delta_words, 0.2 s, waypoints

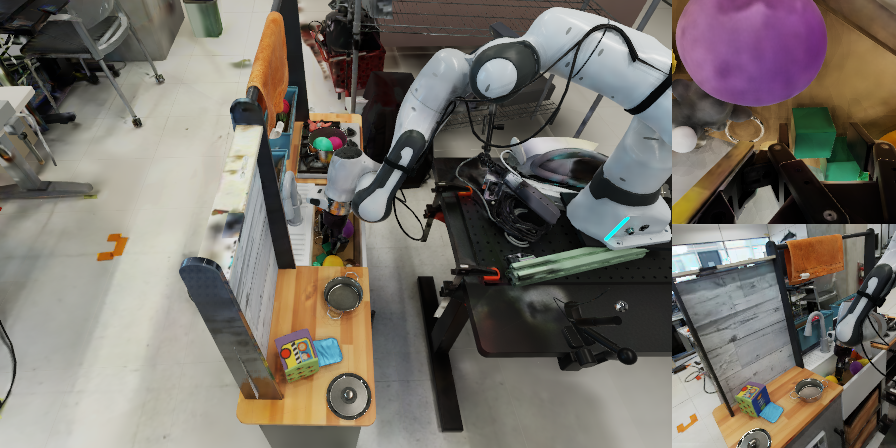R -7 971 717, -13 98 -16, 46 -8 -88, 52. Camera 895, 1 77 64, 100 -1 0

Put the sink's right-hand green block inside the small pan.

R tipaway 0 close 40
